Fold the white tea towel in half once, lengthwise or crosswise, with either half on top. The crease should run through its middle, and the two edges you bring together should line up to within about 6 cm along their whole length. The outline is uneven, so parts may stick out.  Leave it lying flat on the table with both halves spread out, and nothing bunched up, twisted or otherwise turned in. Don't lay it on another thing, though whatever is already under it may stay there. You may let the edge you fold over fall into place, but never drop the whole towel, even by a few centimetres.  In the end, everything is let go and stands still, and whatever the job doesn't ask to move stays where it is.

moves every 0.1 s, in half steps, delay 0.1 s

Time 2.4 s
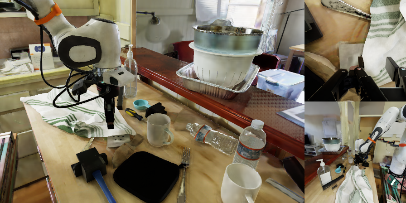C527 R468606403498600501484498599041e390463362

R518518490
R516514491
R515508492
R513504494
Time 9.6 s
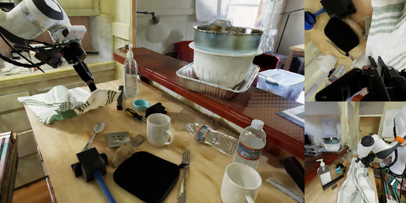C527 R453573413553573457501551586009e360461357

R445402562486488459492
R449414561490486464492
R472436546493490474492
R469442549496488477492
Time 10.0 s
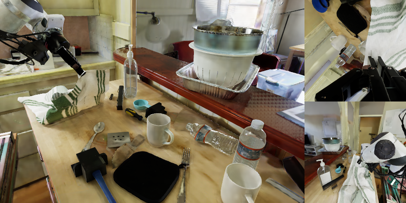C527 R442562420568557454506558581009e354463356

R463446554496484477492
R449444563496480477492
R460452554497484481492
R455456558498482483492
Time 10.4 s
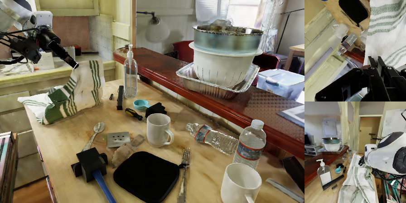C527 R435558425576549457506560580009e352463356

R451460562498478486492
R440460571498474486492
R455466558499478487492
R451472562499476490492
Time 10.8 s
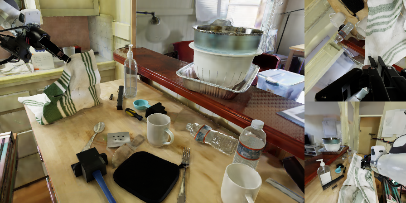C527 R426555432583544465502561579009e350464355

R448476565499472493492
R442478570500468494492
R433486578497464497492
R430492583496460501492
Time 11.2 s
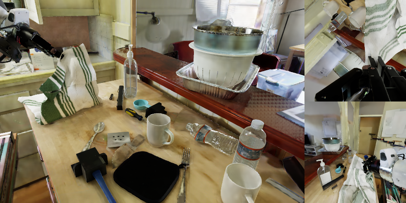C527 R419554438587541473495562578009e349464354

R438496578495462504492
R440504580494462508492
R437510582492460509492
R443512577492464509492
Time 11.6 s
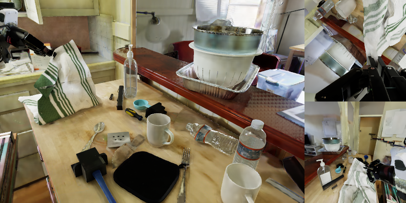C527 R408555447590541489480564574009e348464352

R441520578489464509492
R438528581486462512492
R441532578488466513492
R440540580486466515492
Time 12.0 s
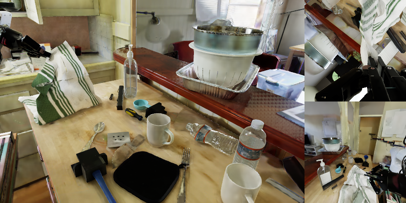C527 R399559454590544501466566567009e349464353

R438546581485468516492
R437552580483468517492
R438562578482472519492
R441570578480474520492
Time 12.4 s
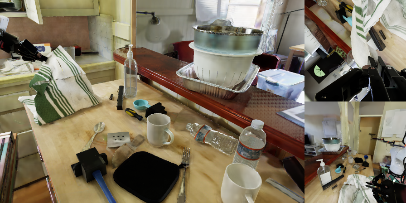C527 R391565462586549511454569556009e354463359

R444576579479476521492
R461560564483484517492
R465566557483488517492
R467572556483488517492
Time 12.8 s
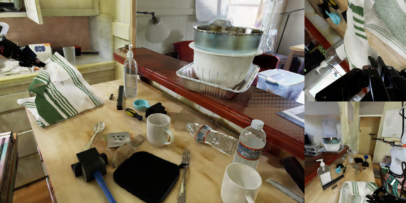C527 R384575469582556515444570544009e364463371

R462578560480486517492
R468558552486490515492
R469558549488492513492
R474554547488494511492
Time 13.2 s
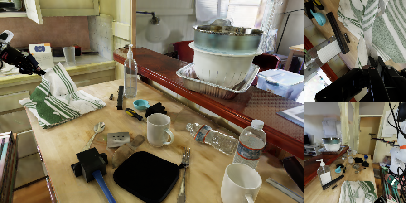C527 R380586473577562515437570534009e376467384

R477550544489492509492
R482546543491494508492
R488530537494496505492
R494524535495496504492
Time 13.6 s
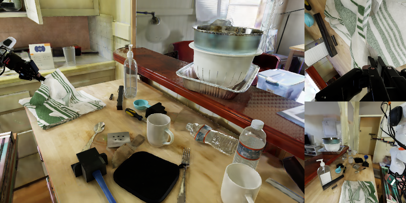C527 R376594475574566513433569528009e382471393

R495518534495496504492
R497516532497496503492
R498514531
R498512531497496503492
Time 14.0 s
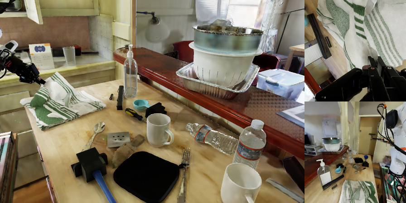C527 R375598476572568512431568526009e385474397

R500512530
R500512530497496503492
R500508530
R501504528
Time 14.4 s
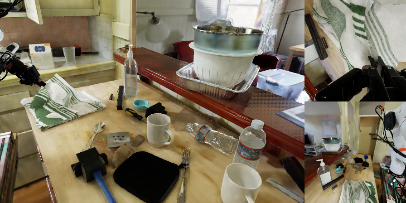C527 R375601476571569512431568525009e386476399

R501500528
R503496527
R503494527
R503492527
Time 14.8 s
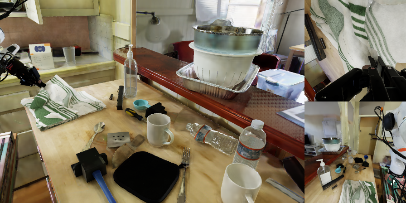C527 R375602477571569511430567524009e386477400

R503492527
R503494524
R502496517
R499498508
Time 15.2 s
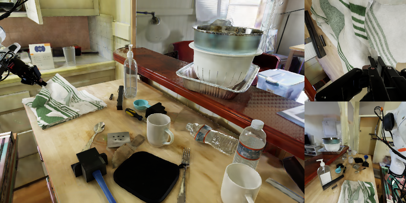C527 R375601479571569512430567524009e386477400

hold
hold
hold
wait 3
R502500499500500500532
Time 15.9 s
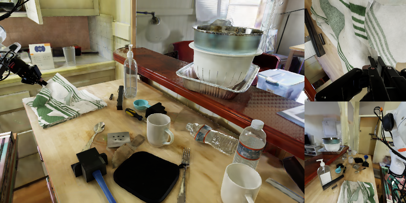C527 R375601480571570512430567523009e387477401

R502500499500500500532
R502500499500500500530
R502500499500500500521
R502500499500500500512
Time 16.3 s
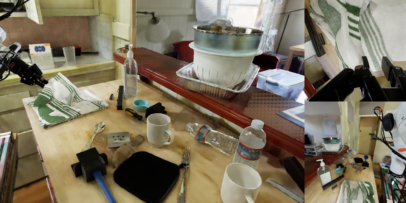C527 R375601480571570512430567523033e387477401

hold
hold
hold
hold
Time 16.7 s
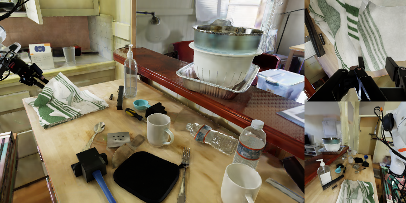C527 R375601480571570512430567523041e387477401

hold
hold
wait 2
R479472494496500514523
R460446490495500528523
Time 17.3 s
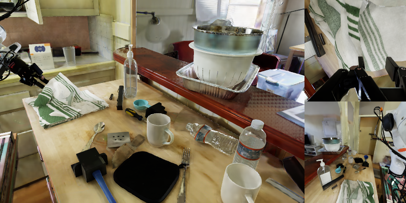C527 R375601480571570512430567523042e387476400

R452406491493500541534
R459370493494500545525
R479360492496498538528
R501390492501498523519
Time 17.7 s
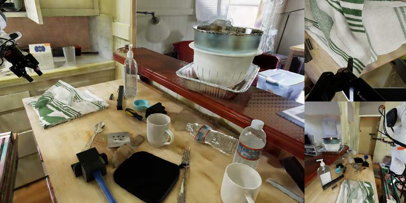C527 R366591480552585506416549521075e384470389

R516402488503496513510
R521434487504498502500
R519450494507498496500
R516468500508498493500
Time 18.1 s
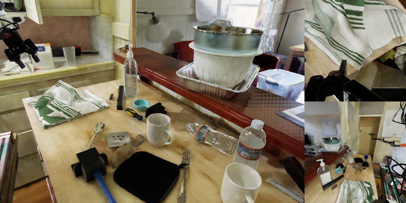C527 R365577479540591504410539519089e365463371

R509486498506500498500
R504498499
hold
hold
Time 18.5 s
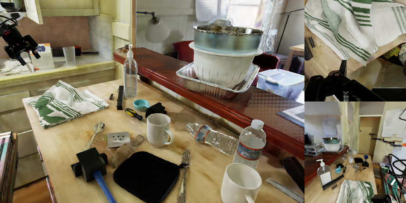C527 R367575478543590506411541519089e357463367

hold
hold
hold
hold
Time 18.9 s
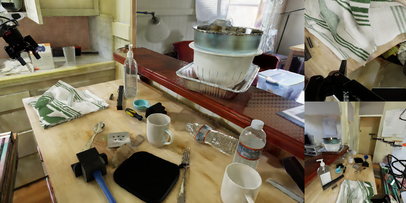C527 R367575479541591507410539520089e357463366

hold
hold
hold
hold
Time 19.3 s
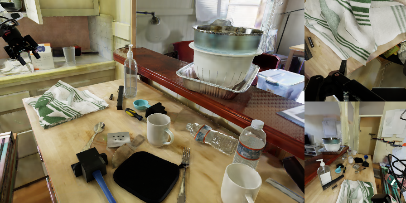C527 R367574479542590507411540520089e356463366

hold
hold
hold
hold
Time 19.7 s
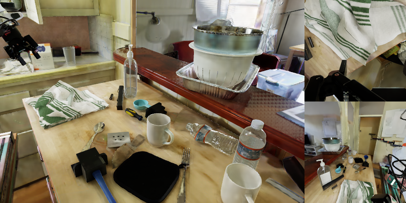C527 R367574478542590507411540520089e356463366

hold
hold
hold
hold
